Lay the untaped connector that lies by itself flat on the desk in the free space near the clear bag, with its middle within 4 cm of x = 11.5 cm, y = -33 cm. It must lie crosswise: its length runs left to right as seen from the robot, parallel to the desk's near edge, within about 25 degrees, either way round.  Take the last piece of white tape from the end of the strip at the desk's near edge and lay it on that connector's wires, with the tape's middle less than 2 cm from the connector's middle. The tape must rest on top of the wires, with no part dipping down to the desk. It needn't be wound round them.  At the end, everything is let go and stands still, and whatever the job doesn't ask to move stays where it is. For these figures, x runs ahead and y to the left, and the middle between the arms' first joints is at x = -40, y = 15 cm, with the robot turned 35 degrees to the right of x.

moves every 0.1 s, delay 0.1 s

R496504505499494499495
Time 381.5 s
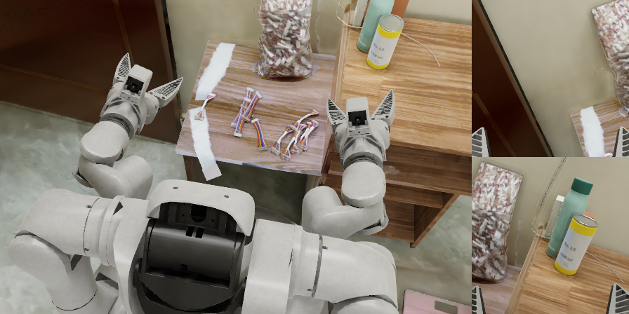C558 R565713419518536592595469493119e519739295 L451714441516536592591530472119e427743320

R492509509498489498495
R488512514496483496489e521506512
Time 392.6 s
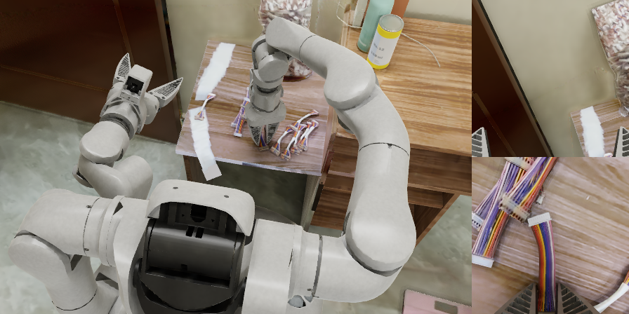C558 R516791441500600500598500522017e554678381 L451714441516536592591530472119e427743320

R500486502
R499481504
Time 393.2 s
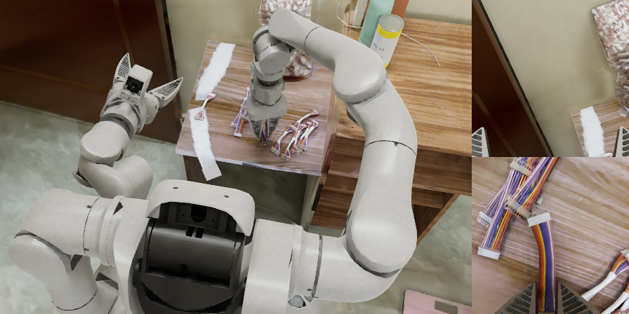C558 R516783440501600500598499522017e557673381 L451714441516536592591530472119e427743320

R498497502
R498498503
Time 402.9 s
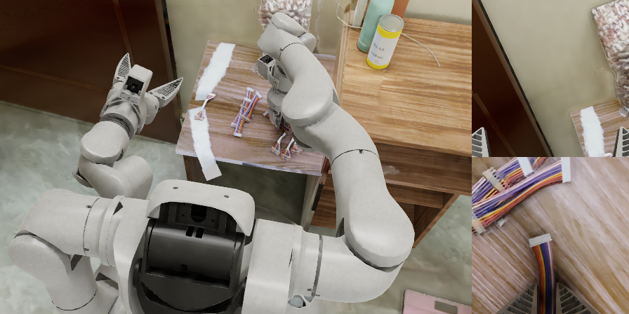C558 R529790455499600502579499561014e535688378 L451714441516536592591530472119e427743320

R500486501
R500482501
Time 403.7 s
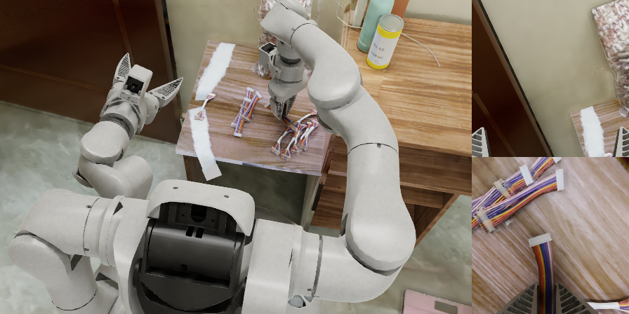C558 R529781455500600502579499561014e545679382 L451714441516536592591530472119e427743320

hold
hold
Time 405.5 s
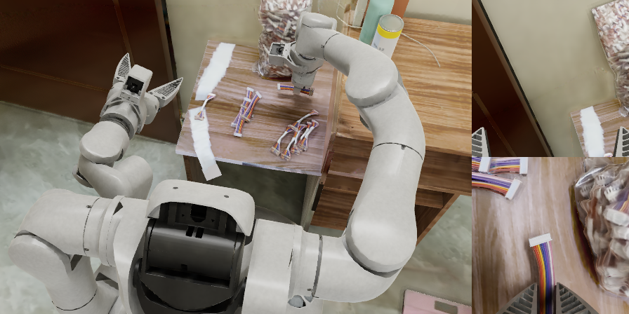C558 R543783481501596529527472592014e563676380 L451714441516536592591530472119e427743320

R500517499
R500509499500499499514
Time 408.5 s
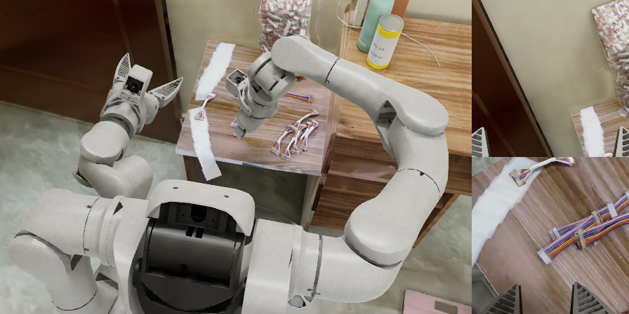C558 R503773436489596527575490566049e574690371 L451714441516536592591530472119e427743320

R466508459501514507506e516488495
R467507462502514507505e514467504
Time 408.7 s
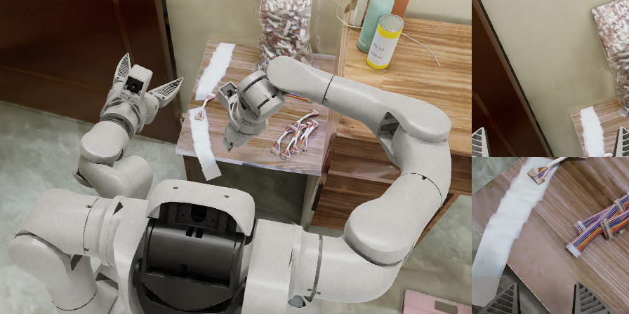C558 R496777426487595528581494558053e577691369 L451714441516536592591530472119e427743320

R472495480504513506505
R474495485504510505500
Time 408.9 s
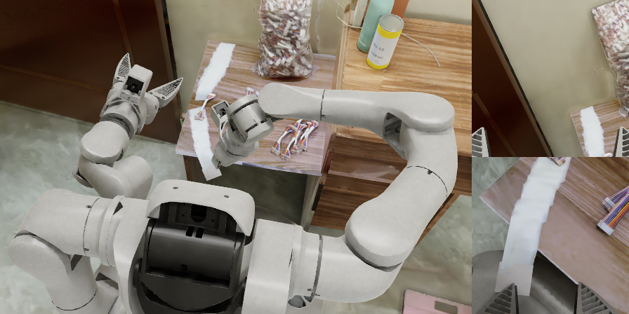C558 R490779418486594530587497549056e580686370 L451714441516536592591530472119e427743320

R481502486503507503500e491476512
R485502490502505502500e488480512
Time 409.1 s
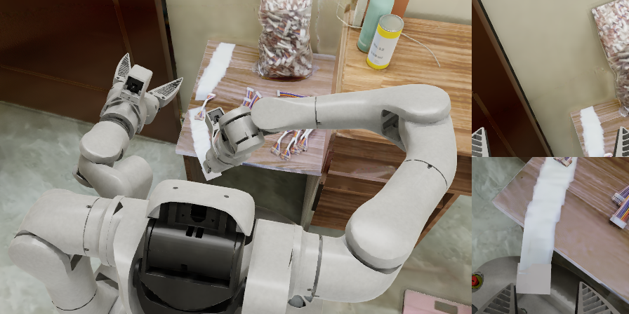C558 R486780414485593533590499544057e579681372 L451714441516536592591530472119e427743320

R491498499501503501500
R497498501
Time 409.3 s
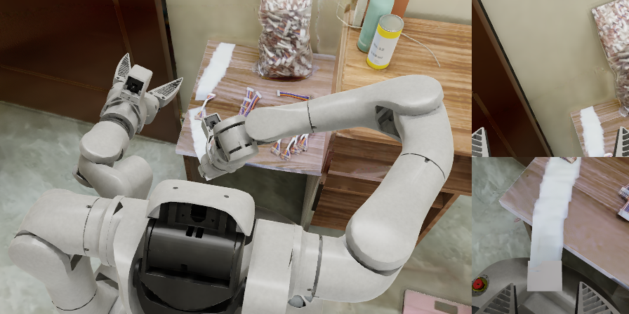C558 R484780412485593534591499541058e577678373 L451714441516536592591530472119e427743320

hold
hold
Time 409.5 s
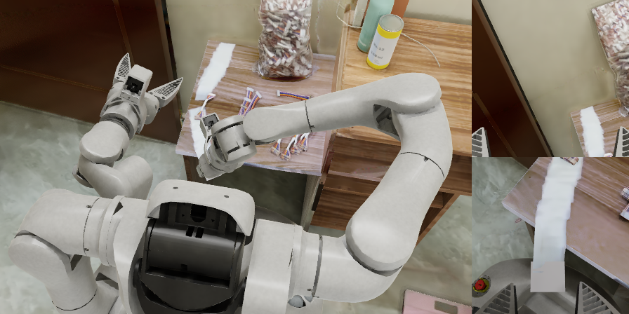C558 R483780412485593534591499541058e576678374 L451714441516536592591530472119e427743320

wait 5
R498511504
R496522508500499500500
R496526507e489500505
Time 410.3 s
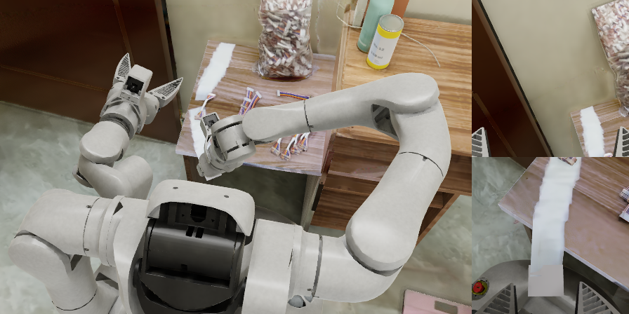C558 R483782414485593534592499540058e575678374 L451714441516536592591530472119e427743320

R498525503e489496506
R497513506
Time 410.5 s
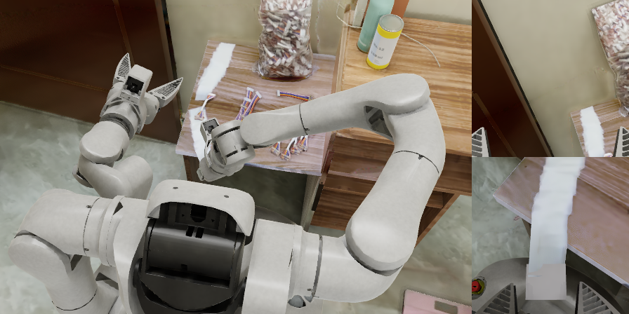C558 R483789414485593533591500541058e574679375 L451714441516536592591530472119e427743320

R498508504
R499505501501499500475e495494504
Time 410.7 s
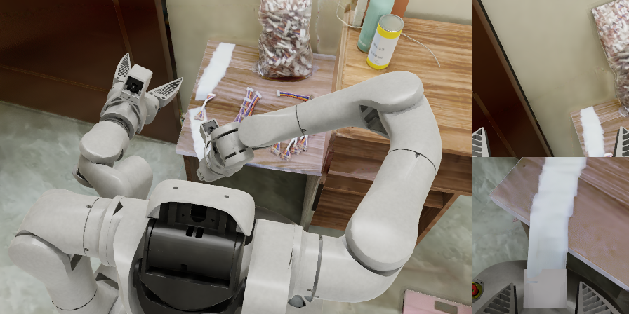C558 R482791416485593534591499541058e572678376 L451714441516536592591530472119e427743320

R499503499500499500475e496492503
R498497502501500500491
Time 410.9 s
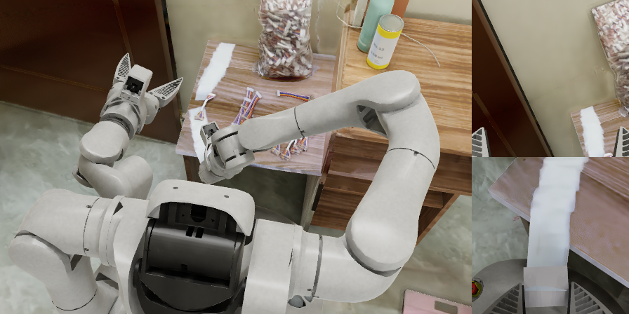C558 R482792415485593534591499541042e572678376 L451714441516536592591530472119e427743320

R499497503501500500492
R499498503501500500492
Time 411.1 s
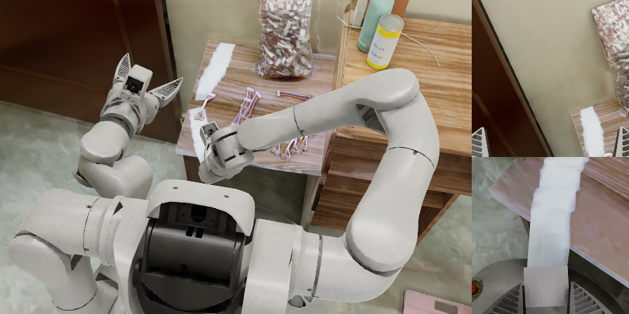C558 R482792415485593534591499541041e571677376 L451714441516536592591530472119e427743320

R499498502501500500492
R500497500
R501496498
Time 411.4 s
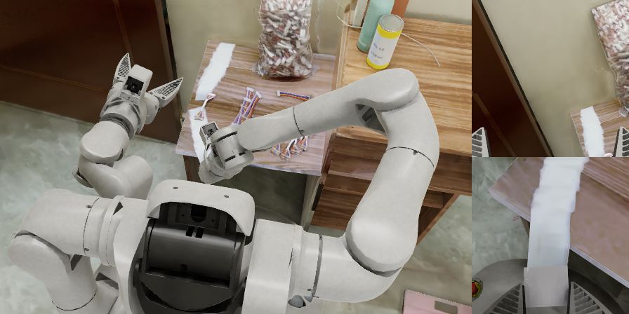C558 R482792415486593534591499541041e571677376 L451714441516536592591530472119e427743320

R502494494e500483503
R503492492e499477504
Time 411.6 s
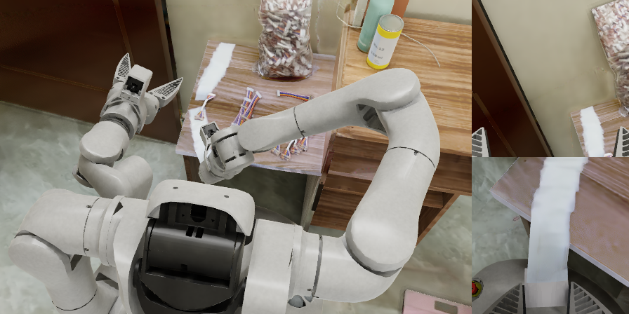C558 R483791414486593534591499541041e572675377 L451714441516536592591530472119e427743320

R502485495
R502483495
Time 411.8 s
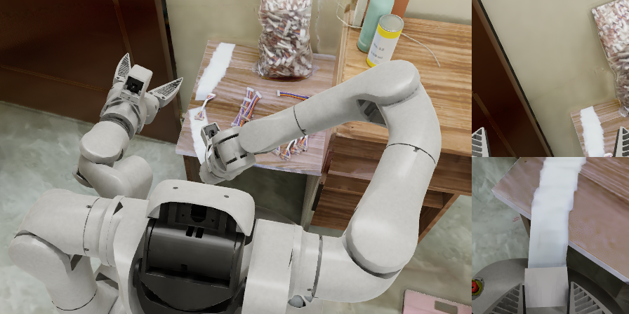C558 R483789413485593535591499541041e571671377 L451714441516536592591530472119e427743320

R502483498e498475503
R501483500e495471504
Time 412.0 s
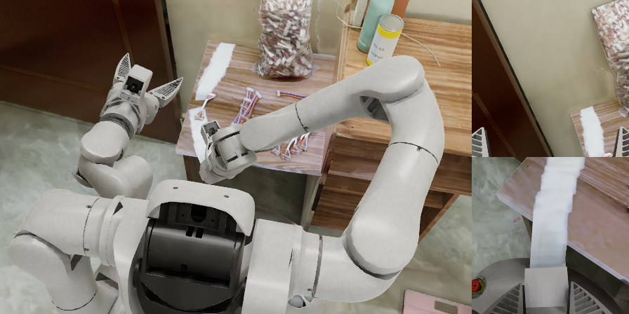C558 R483786412485593535591499541041e572667378 L451714441516536592591530472119e427743320

R500488502
R501497500
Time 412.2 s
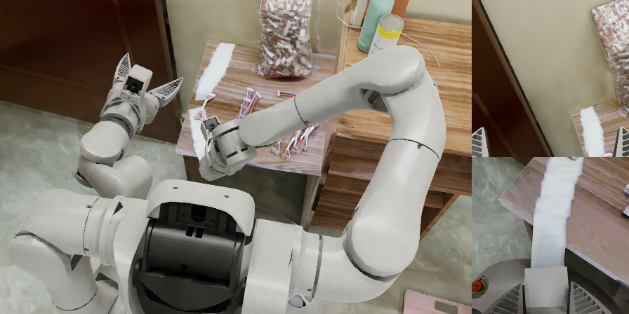C558 R483782413485593535591499541041e571663378 L451714441516536592591530472119e427743320

R501502496
R501503496
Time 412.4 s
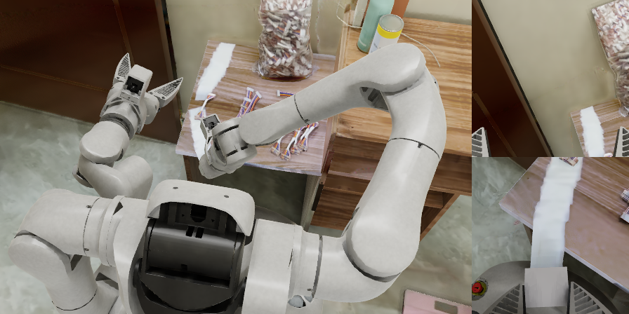C558 R483781413485592535591499541041e571662378 L451714441516536592591530472119e427743320

R501503496
R501503496
R501502497
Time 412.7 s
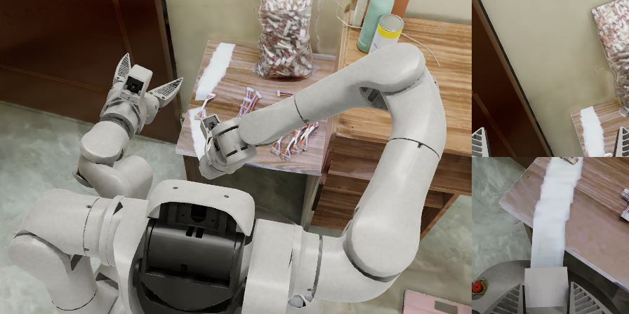C558 R483782413485592535591499541041e571662378 L451714441516536592591530472119e427743320

R500502498
hold
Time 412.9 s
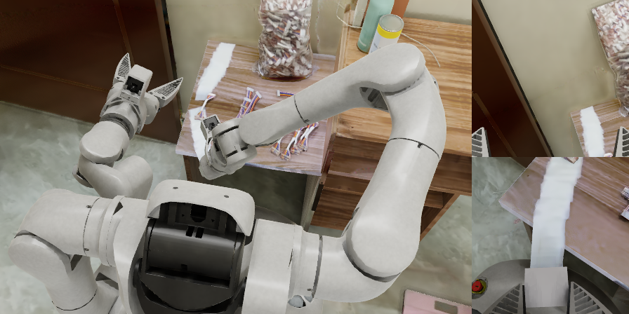C558 R483782413485593535591499541041e571662378 L451714441516536592591530472119e427743320

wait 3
R509494510500503500490
R518489519500506500490
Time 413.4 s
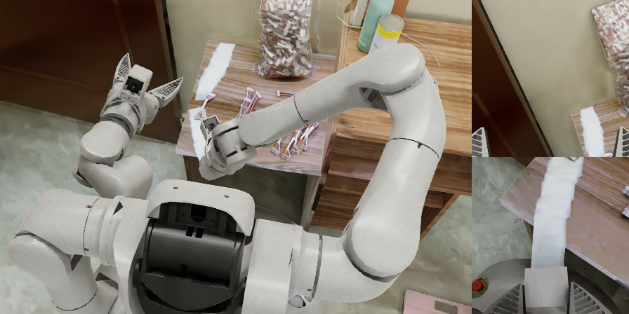C558 R484782413486593534591499541041e571661378 L451714441516536592591530472119e427743320

R530486535501509500490
R537486544501512500490e512482493
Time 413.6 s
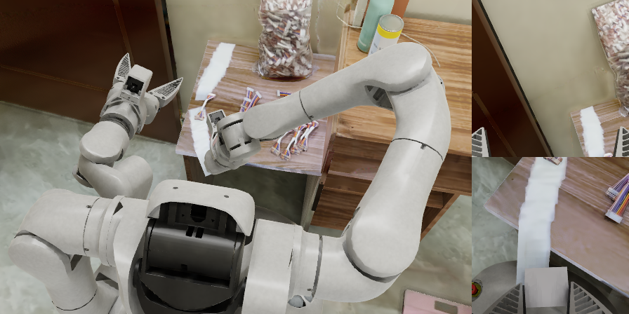C558 R488780417487593535593499536041e573660377 L451714441516536592591530472119e427743320

R543490550501514500490e511485494
R544491553501514500490
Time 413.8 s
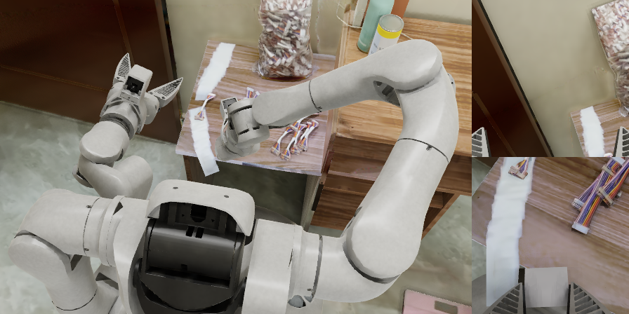C558 R496779426490593536596500527041e576657376 L451714441516536592591530472119e427743320

R546495551500515499490
R546497550501515499490
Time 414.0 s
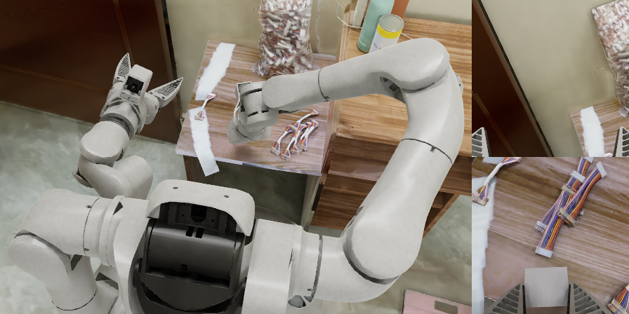C558 R505777436494593537599499517041e578656375 L451714441516536592591530472119e427743320

R545499549501515500490
R546501547500516500490
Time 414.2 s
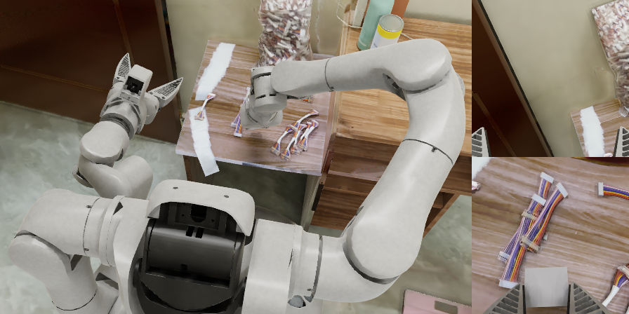C558 R514777447499593538600499506041e578657375 L451714441516536592591530472119e427743320

R545502546500515500490
R542502546500514500490
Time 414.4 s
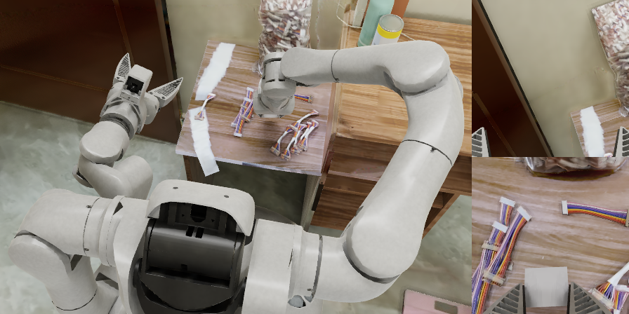C558 R524777457503593538600499494041e578659375 L451714441516536592591530472119e427743320

R535504541500512500490
R529505536500509500490e486527506
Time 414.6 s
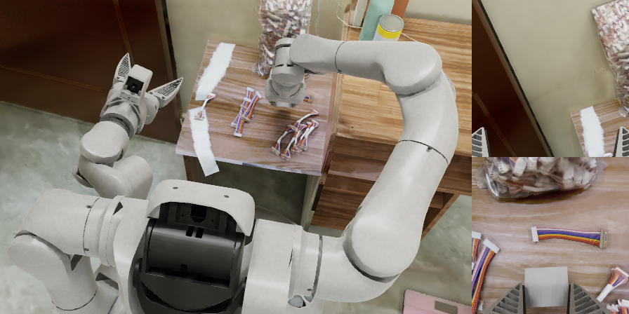C558 R533777466507593537599499484041e576662376 L451714441516536592591530472119e427743320

R519506525499505500490e488525504
R518511515499503499490
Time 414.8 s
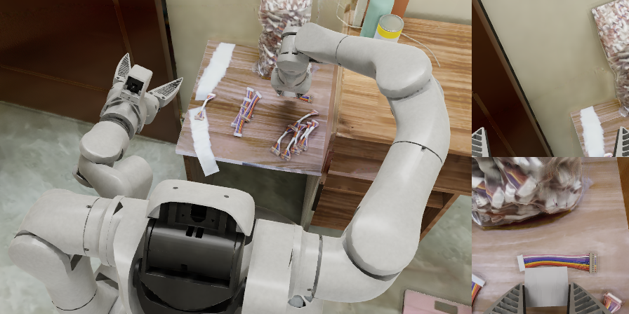C558 R538778473509592537598500478041e573667377 L451714441516536592591530472119e427743320

R506506508
R500501502
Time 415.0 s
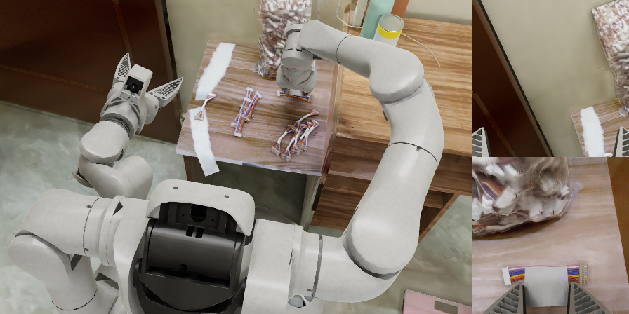C558 R541780476510593536597499476041e572670378 L451714441516536592591530472119e427743320

hold
hold
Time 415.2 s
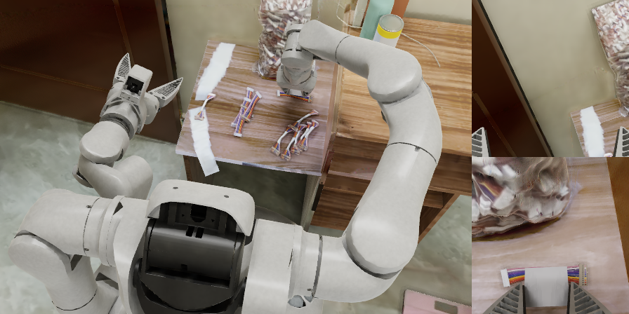C558 R541780476510593536597499476041e571670378 L451714441516536592591530472119e427743320

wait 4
R501507506500499500490
R502514511
R501519509499499500490
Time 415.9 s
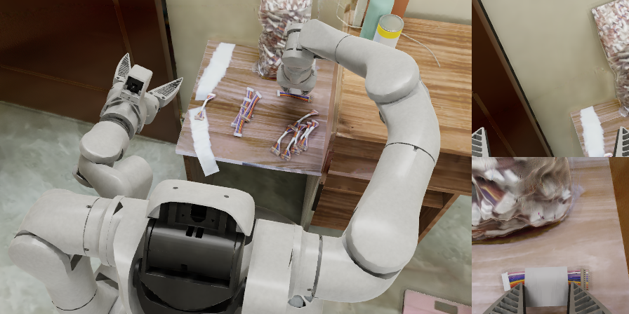C558 R541781478509592537597499477041e569672378 L451714441516536592591530472119e427743320

R501521505
R501518501
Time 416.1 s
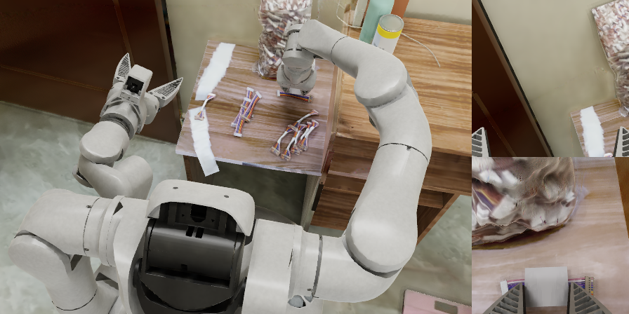C558 R541784480509593537598499478041e566675379 L451714441516536592591530472119e427743320

R500514499
R501508499500499500514
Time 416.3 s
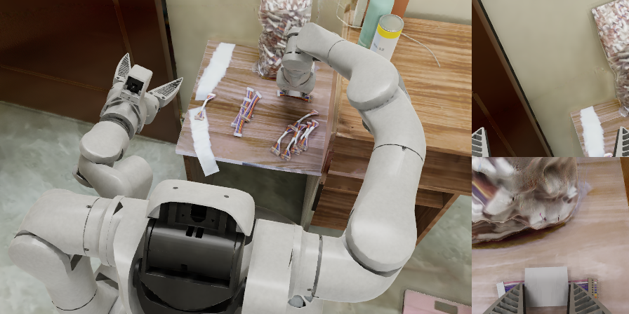C558 R541787481509593536598499478041e564678379 L451714441516536592591530472119e427743320

R501504499500499500514
R502501499500500500510
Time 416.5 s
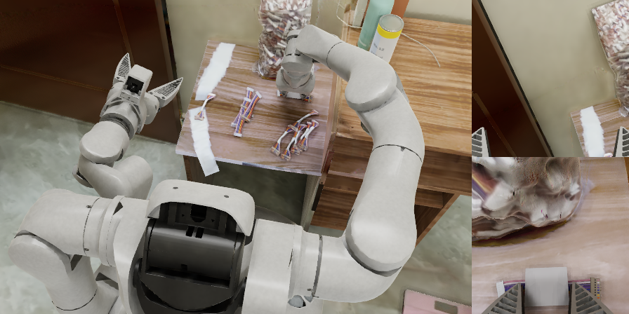C558 R541788480508593537598499479048e564678379 L451714441516536592591530472119e427743320

hold
hold
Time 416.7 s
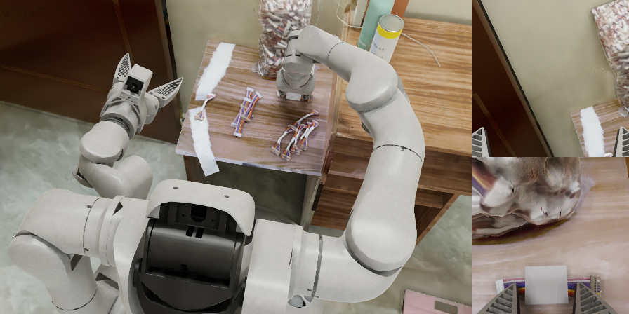C558 R541789480508593536598500479053e564678379 L451714441516536592591530472119e427743320

R502500502
R501500502
